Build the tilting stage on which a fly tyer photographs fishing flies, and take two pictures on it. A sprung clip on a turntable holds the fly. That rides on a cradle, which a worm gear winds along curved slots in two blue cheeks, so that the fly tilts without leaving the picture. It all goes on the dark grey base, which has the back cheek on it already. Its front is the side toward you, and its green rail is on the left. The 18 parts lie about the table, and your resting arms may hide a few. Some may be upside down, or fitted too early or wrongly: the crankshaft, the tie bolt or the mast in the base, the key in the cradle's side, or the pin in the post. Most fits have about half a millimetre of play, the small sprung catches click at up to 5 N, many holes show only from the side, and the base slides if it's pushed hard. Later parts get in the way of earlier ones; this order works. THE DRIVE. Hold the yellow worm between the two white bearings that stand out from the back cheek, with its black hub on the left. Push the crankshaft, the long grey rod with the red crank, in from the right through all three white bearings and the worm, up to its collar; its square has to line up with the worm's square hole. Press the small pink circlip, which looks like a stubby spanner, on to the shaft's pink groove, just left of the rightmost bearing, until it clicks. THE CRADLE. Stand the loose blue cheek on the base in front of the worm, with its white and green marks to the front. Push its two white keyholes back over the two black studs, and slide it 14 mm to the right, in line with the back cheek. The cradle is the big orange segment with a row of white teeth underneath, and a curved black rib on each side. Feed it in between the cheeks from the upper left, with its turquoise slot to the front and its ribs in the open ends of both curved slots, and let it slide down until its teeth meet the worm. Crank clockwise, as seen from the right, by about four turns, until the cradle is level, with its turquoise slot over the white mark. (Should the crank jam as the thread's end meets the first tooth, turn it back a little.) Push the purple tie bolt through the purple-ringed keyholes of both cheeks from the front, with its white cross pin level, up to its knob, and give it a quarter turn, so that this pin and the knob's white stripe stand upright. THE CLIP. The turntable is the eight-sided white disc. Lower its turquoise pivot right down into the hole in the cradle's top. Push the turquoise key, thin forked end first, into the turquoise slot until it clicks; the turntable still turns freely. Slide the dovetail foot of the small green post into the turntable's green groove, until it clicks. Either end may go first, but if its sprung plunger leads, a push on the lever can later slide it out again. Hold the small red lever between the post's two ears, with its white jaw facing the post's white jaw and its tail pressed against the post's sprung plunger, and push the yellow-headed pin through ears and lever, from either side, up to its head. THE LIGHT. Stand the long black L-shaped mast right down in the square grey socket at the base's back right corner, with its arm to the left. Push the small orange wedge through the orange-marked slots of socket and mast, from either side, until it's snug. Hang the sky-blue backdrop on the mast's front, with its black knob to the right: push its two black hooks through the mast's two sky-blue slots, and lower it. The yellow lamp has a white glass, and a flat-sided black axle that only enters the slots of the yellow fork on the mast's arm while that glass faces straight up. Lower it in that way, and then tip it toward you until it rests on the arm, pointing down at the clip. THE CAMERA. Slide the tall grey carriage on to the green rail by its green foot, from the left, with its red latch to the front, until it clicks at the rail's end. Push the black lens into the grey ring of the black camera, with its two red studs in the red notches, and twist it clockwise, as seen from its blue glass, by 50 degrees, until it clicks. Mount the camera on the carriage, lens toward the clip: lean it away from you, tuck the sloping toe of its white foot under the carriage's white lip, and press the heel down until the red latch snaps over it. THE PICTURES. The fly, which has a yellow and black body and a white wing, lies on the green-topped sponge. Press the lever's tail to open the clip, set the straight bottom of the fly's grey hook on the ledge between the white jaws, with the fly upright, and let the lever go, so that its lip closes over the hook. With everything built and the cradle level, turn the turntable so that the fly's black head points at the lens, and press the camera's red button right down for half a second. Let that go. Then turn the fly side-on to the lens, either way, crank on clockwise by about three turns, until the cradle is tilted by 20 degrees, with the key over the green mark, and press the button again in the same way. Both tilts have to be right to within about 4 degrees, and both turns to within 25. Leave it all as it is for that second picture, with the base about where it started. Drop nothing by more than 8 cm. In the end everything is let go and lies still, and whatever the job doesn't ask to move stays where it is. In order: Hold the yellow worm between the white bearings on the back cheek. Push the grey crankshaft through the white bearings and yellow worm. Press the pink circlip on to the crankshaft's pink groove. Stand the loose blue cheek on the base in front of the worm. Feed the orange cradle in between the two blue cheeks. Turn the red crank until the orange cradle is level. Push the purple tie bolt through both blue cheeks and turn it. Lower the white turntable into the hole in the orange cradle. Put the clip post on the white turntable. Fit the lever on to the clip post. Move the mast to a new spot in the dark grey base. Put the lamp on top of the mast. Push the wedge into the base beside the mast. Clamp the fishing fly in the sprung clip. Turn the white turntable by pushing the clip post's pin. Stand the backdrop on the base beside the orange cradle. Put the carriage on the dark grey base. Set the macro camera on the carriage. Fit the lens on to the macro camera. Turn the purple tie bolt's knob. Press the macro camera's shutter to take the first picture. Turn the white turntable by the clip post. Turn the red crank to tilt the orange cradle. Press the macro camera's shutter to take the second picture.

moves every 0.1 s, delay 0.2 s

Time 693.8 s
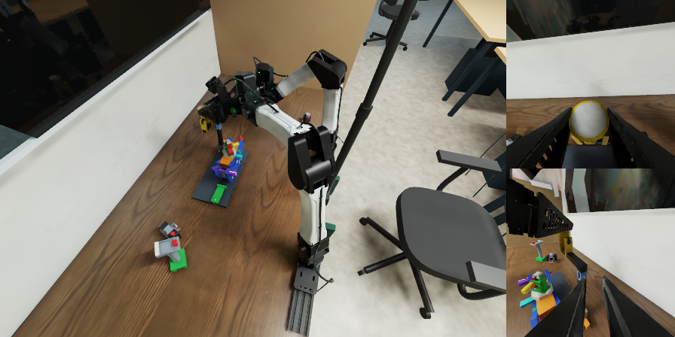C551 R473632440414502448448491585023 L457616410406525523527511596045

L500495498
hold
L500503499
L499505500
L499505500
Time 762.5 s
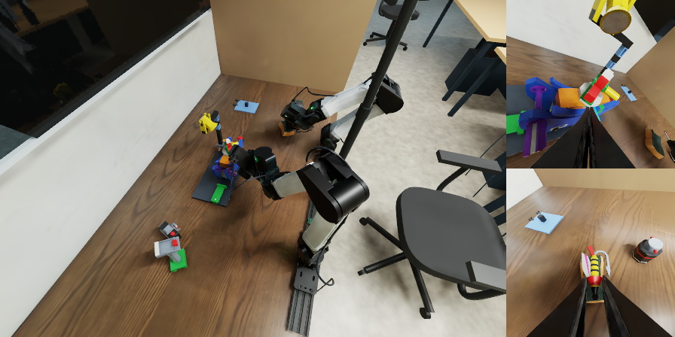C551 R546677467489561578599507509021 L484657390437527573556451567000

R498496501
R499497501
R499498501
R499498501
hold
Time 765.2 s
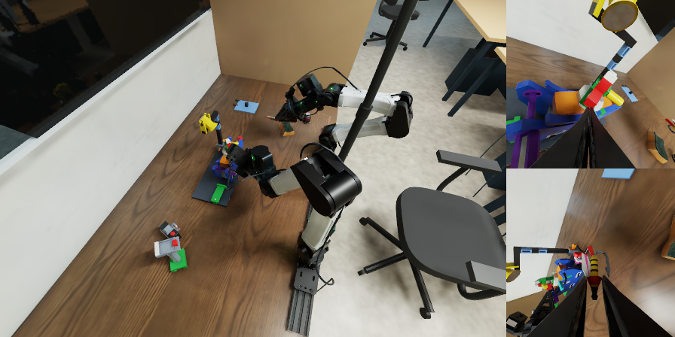C551 R525654441425566509565570529021 L482658393437527573557452567000

R482471460482477516500
R482472461481478515500
R481475460480478513500
R480475459480477512500
R478476457480476510500
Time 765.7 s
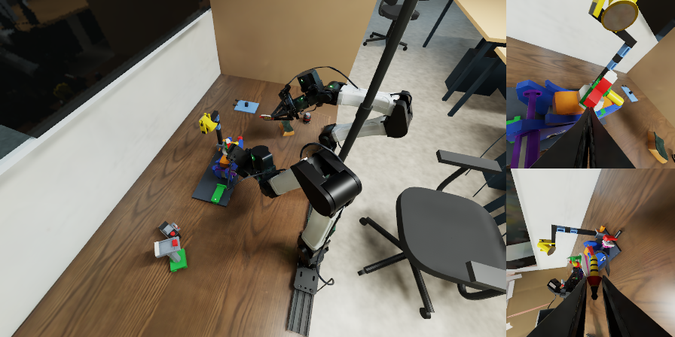C551 R518643431414547483541586530021 L482658393437527573557452567000

R478479456480475509500
R476481457480475507500
R475485458481475505500
R485492466484481501500
R484494468486481500500
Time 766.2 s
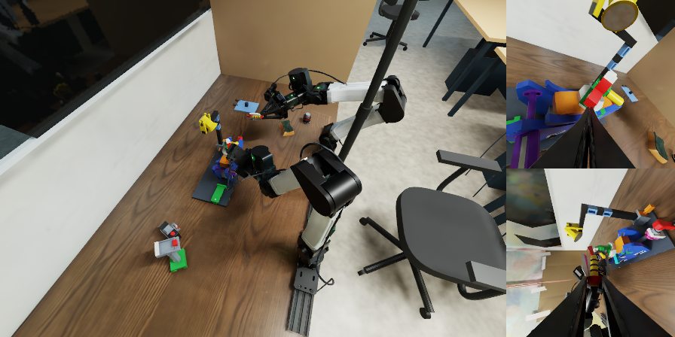C551 R505633420415526454517596523021 L482658393437527573557452567000

R479493468487479502500
R481498471488481500500
R481504472488480498500
R477504471489479499500
R478506473491480498500
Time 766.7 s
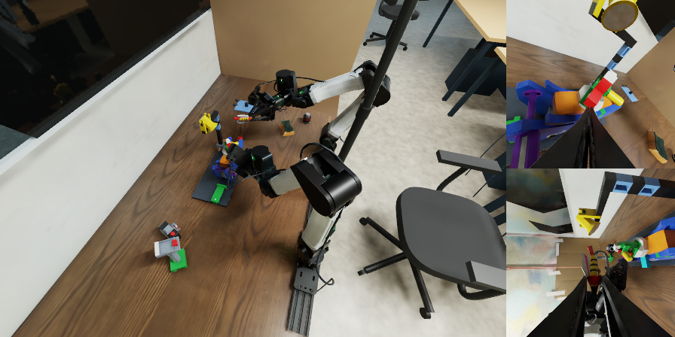C551 R495629412423513437505599515021 L482658393437527573557452567000

R483513476491482496500
R487513479493483497500
R488514481494484496500
R493514483495486496500
R497513484496488497500
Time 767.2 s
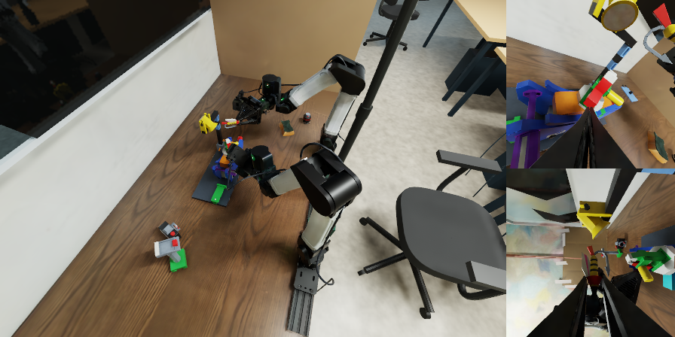C551 R484631408434505425499600508021 L482658393437527573557452567000

R500514486497489496500
R501515486497490495500
R502513487498491497500
R503513488498492497500
R504515488498493496500
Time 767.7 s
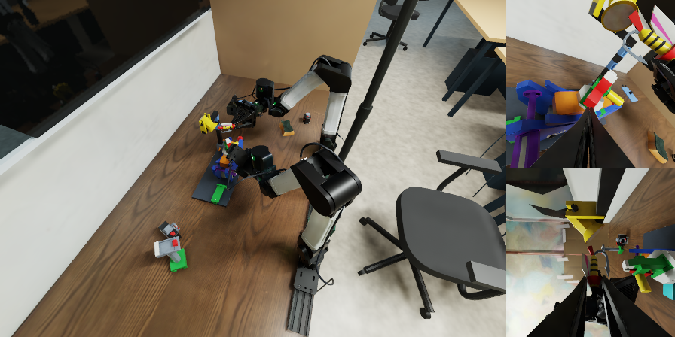C551 R482634407439503421498600506021 L482658393437527573557452567000

R504516488498493496500
R505514488498493496500
R506513488498493496500
R506511488498494496500
R506511488499494496500
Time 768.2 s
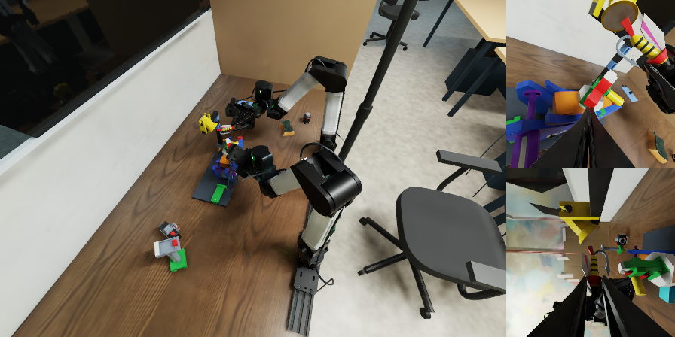C551 R481635406440502420497600505021 L482658393437527573557452567000

R506512489499494495500
R506512489499494495500
R505510491499495496500
R504507494499497497500
R503505497
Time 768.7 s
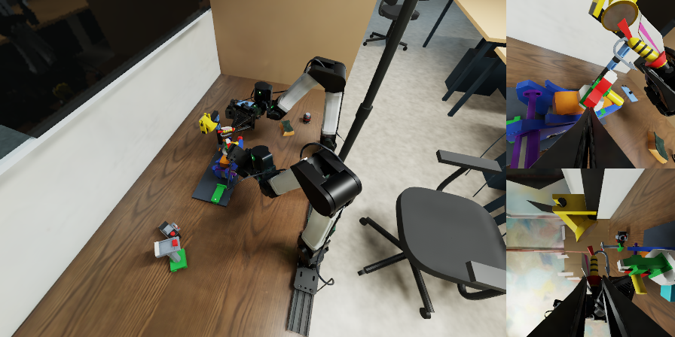C551 R482637404443503418499600505021 L482658393437527573557452567000

R502504499
R502504499
R501503500
hold
hold
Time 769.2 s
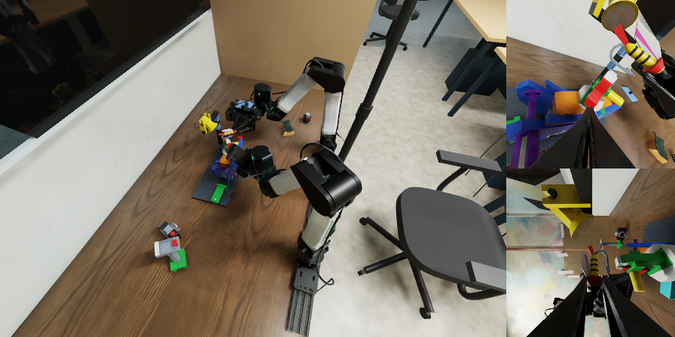C551 R483638403444504417500600504021 L482658393437527573557452567000

hold
L499501501
L498502502
L497502502501500501500
L496501502
L497502502
L498502502
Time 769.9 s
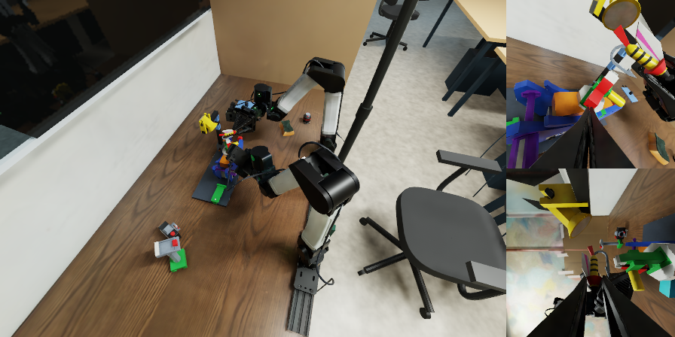C551 R483638403444504417501600504021 L481659393437526573557451566000

L499501503
L499500503
L500501503
L500501503
L500501504
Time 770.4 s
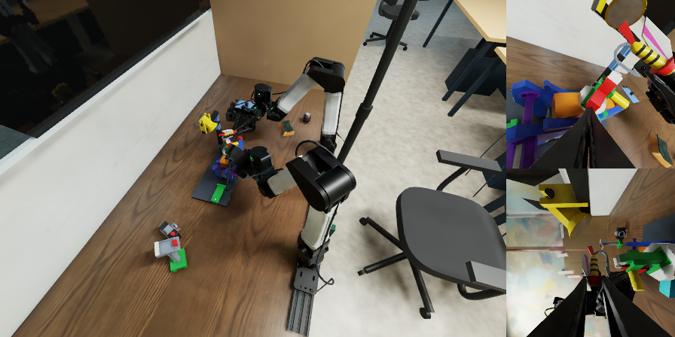C551 R483638403444504417501600504021 L481660394437526573557451567000

L500501504
L500500504
L501500505
L501500505
L501500505
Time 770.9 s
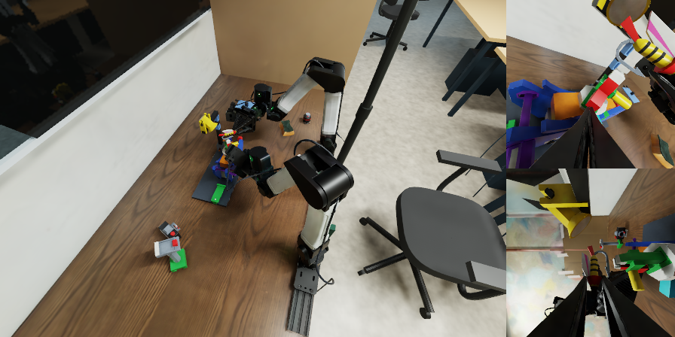C551 R483638403444504417501600504021 L480661394437526573556451567000

L501500505
L501500506
L502499505
L502499504
L502498504
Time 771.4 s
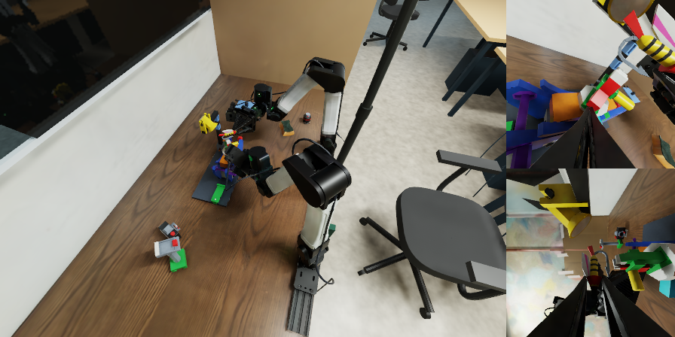C551 R483638403444504417501600504021 L480661395437526573556451567000

L502498504
L503498504
L502498503
L501498502
L501498502
L501498501
L501499502
L501499502
L501499501
L501498501
L501498501
L501498501
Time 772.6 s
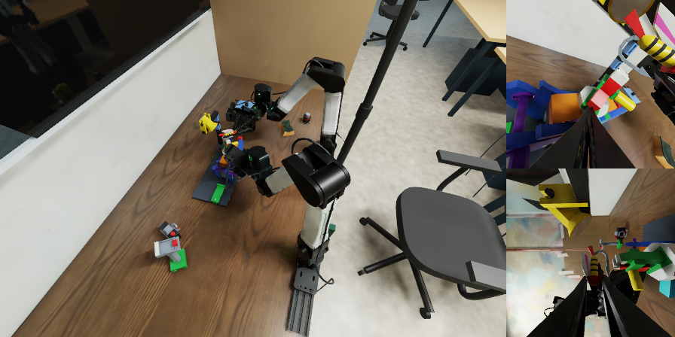C551 R483638403444504417501600504021 L480661396436526573556452567000

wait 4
R500500501
hold
R500501502
R499501502
R499501503500501501500
R500500503
R500499503
R500500503
R499499503
R499500503
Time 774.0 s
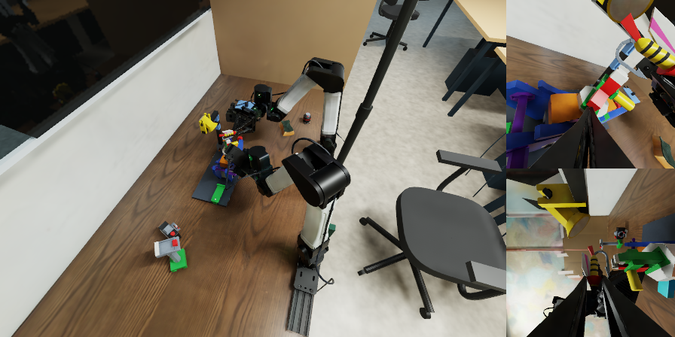C551 R483639403444503417501600504021 L480661396436526573556452567000

R499500502
R499500502
R500500503500501501500
R500500503
R500502502
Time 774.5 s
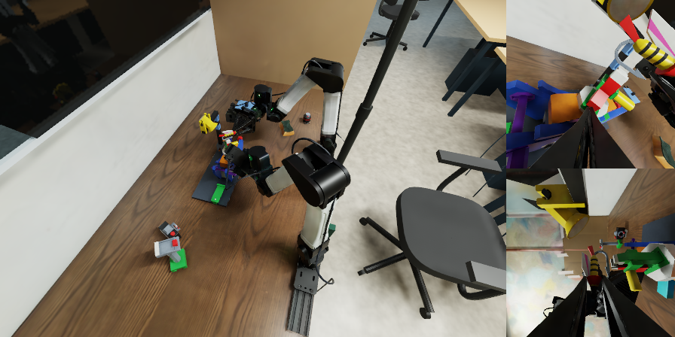C551 R482639404444503417500600504021 L480661396436526573556452567000

R500503502
R500502502
R500501502
R500501502
R500501502
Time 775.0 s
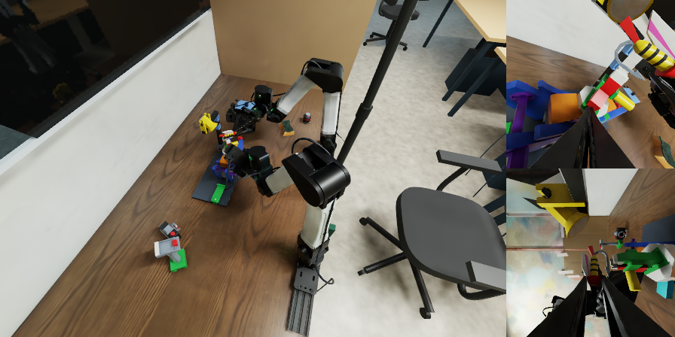C551 R483639403444503417500600504021 L480661396436526573556452567000

R500501502
R499500502
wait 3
R500500501
hold
R499499501
R499499501
hold
R499499502
R499498502
R499498501
R499498501
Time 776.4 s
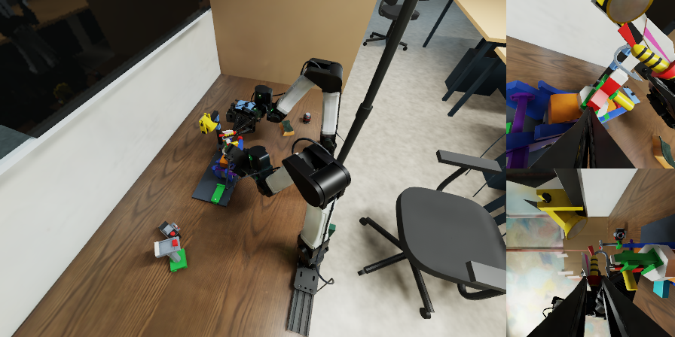C551 R482640405443503418500600504021 L480661396436526573556452567000

R499498500
R499498500
R499498500
R499498500
R500498500
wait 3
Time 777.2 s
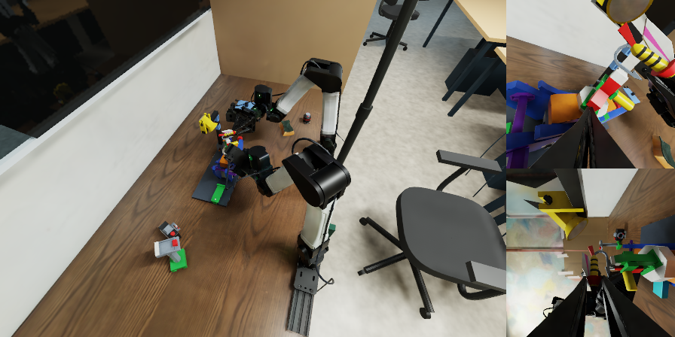C551 R482640405444503418500600504021 L480661396436526573556452567000

R500499500499500499500
R500499500497500497500
R500499500496500496500
R500501500496500495500
R500503500497500495500
R500503500498500497500
R500503500
R500504500
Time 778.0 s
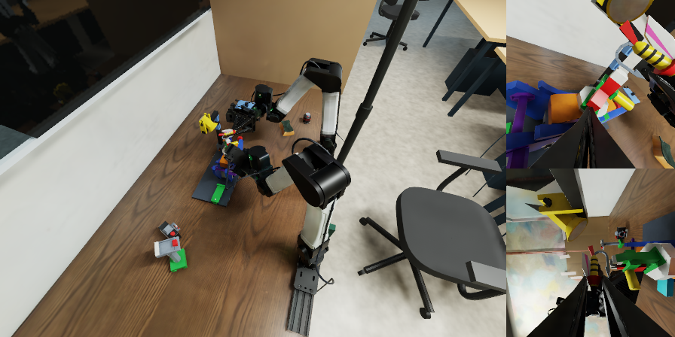C551 R482639405444502417504600500021 L480661396436526573556452567000

R500504500
R500503500
R501503500
R501503500
R501503500
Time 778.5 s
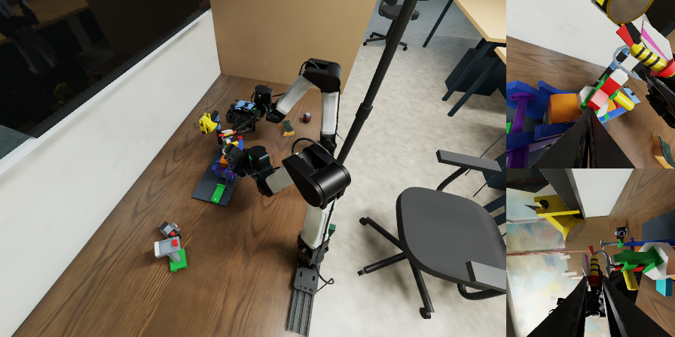C551 R482640405444502417505600499021 L480661396436526573556452567000

R501504499
R501503499
R501503500
R501503499
R501503499
R501502499
R501502499
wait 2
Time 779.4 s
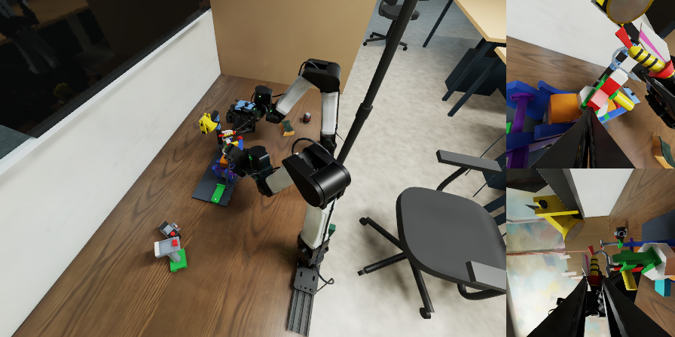C551 R482640405444502417505600499021 L480661396436526573556452567000

hold
hold
R500501500
hold
hold
R500501500
R500501500
R500502500
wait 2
R500501500501500501500
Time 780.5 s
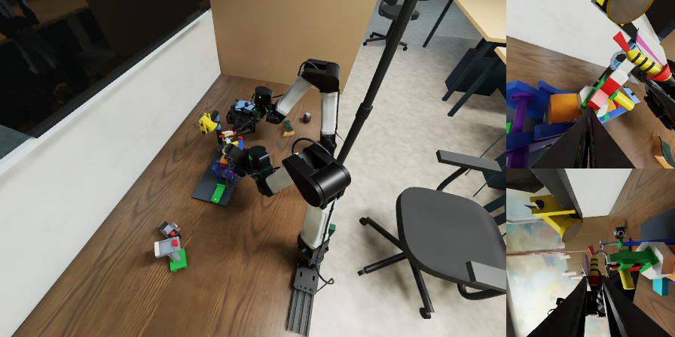C551 R482641405444502417505600499021 L480661396436526573556452567000

hold
R500500500502500503500
R500501500503500503500
R500500500502500503500
hold
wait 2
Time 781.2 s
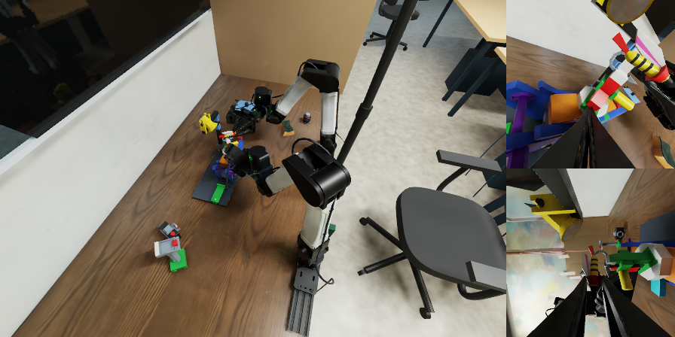C551 R482641405444502417503600501021 L480661396436526573556452567000

hold
R500501500
R500501500502500502500
R500501500502500502500
R500501500502500503500
hold
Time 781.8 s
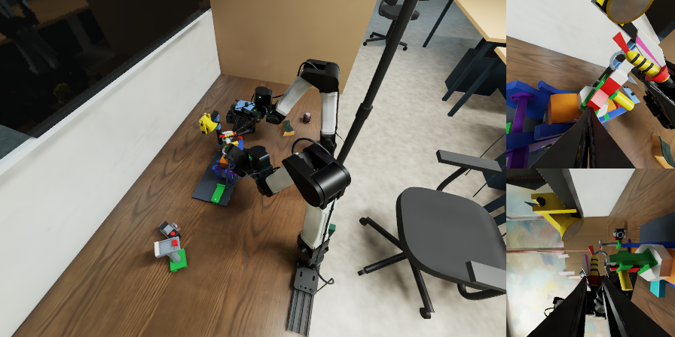C551 R482641405444502417501600502021 L480661396436526573556452567000

hold
R500501500
hold
hold
hold
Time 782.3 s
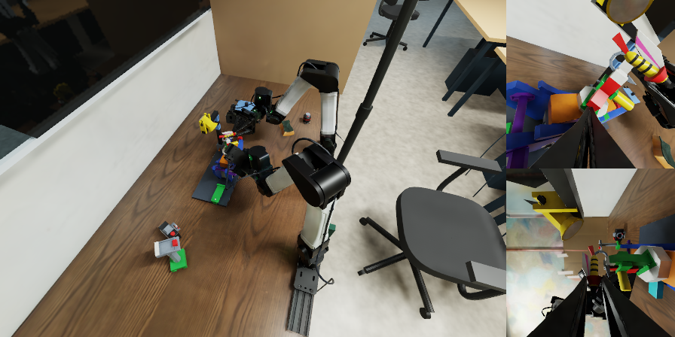C551 R482642405444502417499600503021 L480661396436526573556452567000

hold
hold
hold
hold
R500501500
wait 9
L501500499
L501499498
L501498497
L502498497
L502499496
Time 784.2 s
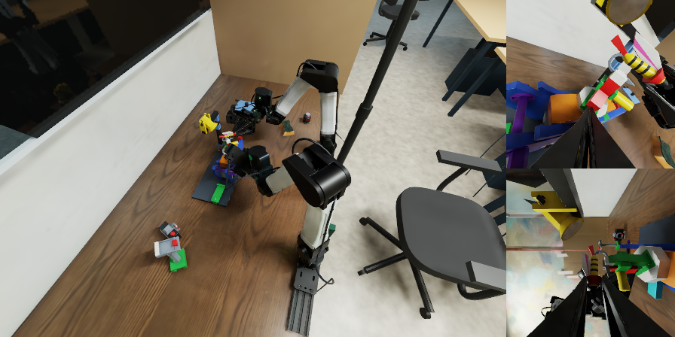C551 R482642405444502417499600503021 L480660396436526573557451567000

L502499495
L502500494
L502500494
L502501493
L502502493
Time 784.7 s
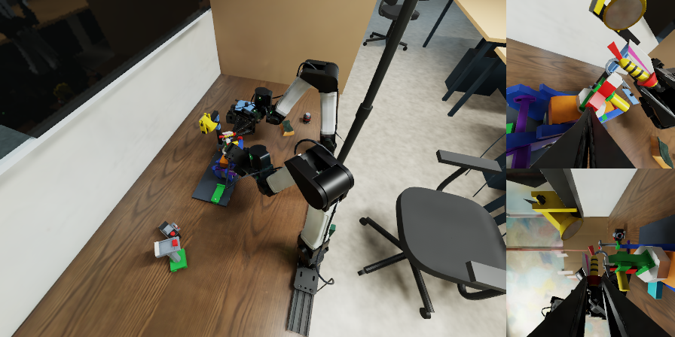C551 R482642405444502417499600503021 L480659395436525573557451567000

L503503493
L504505493
L504508492
L505512490497501498500
L507515489496501497500
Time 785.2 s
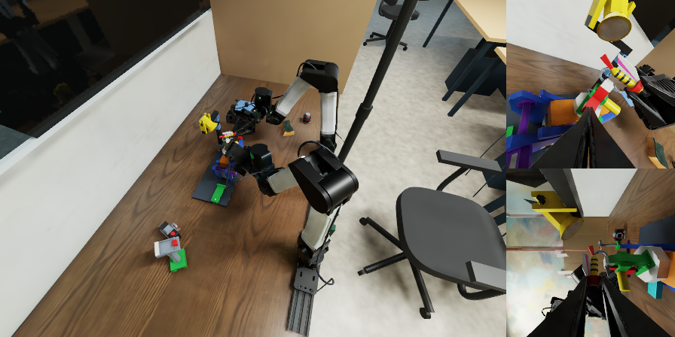C551 R482642405444502417499600503021 L480655395436522573558451565000

L510518487495501497500
L510520486495500497500
L510523485494500496500
L508523487494500496500
L506523490494500496500
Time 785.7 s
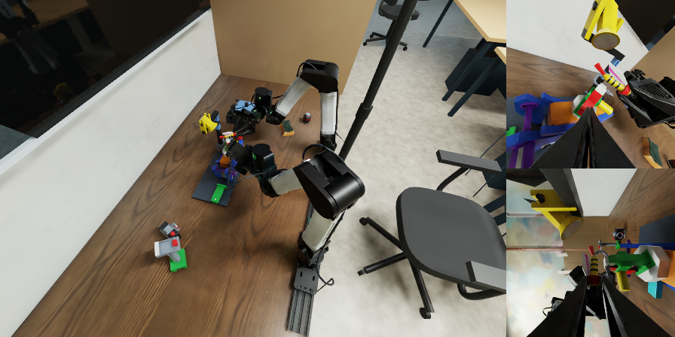C551 R482642405444502417499600503021 L482652393436520574558450564000

L505525491494500496500
L505526492494500496500
L505526492494500496500
L505525492494500496500
L504521494495500496500
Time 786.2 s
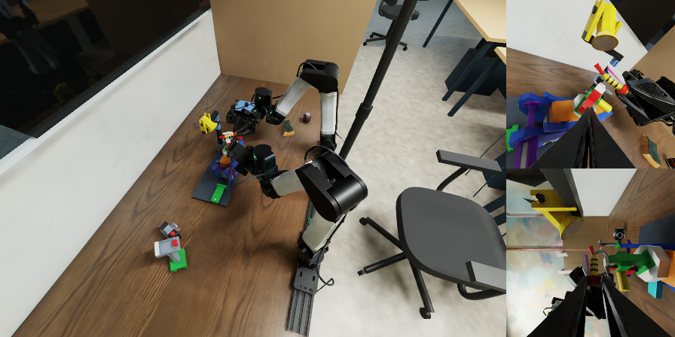C551 R482642405444502417499600503021 L483653391436520574558450564000

L502515497496500497500
L501510498497500498500
L500507499
L500506499
L500505500
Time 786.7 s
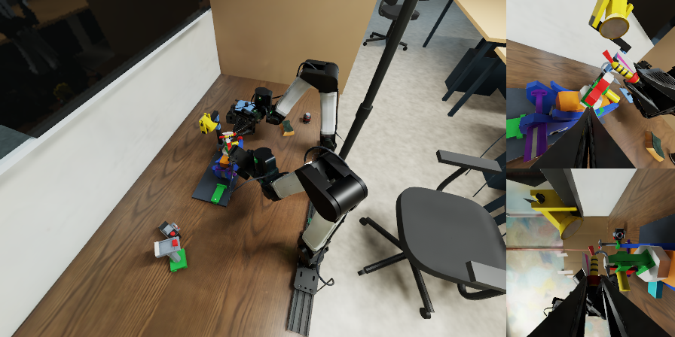C551 R482642405444502417499600503021 L484656390436524573557451566000

L500504500
L500503500
hold
hold
hold
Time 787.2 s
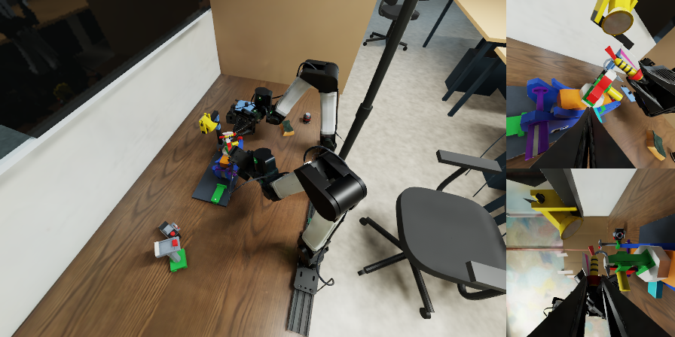C551 R482642405444502417499600503021 L484658390436526573557451567000

hold
R500500500500500500514
hold
R500499500500500500496
R500498500500500501494
R500498500500500501494
hold
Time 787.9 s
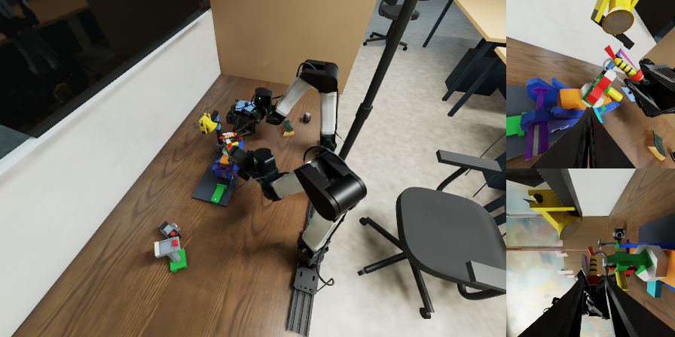C551 R482642405444502417500600503025 L484658390436526573557451567000

hold
hold
hold
hold
R499500500500500500505
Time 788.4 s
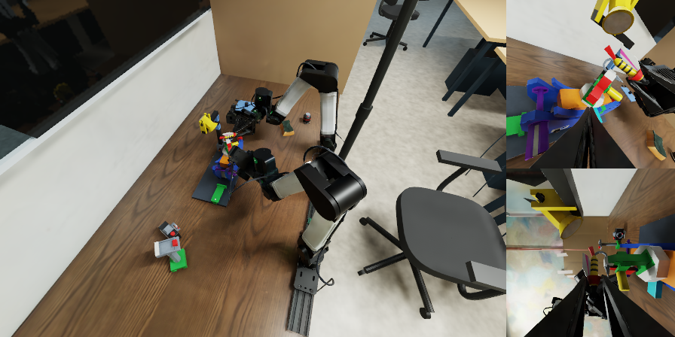C551 R482642405444502417499600503023 L484658390436526573557451567000

R500500500500500500505
hold
hold
hold
hold
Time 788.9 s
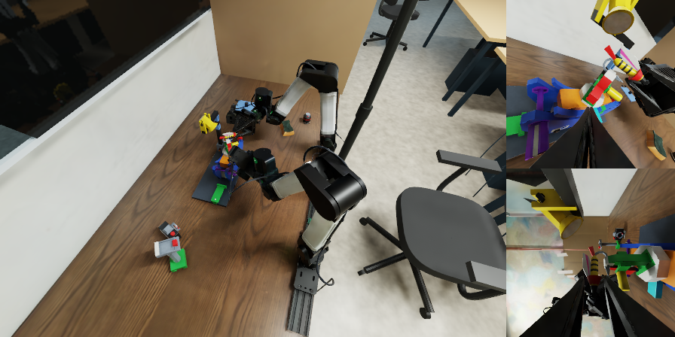C551 R482642405444502417499600503027 L484658390436526573557451567000

R500500502
R501500503
R502500505
R503500506
R504500507
R505500506
R506500507
R506499507
R509499510
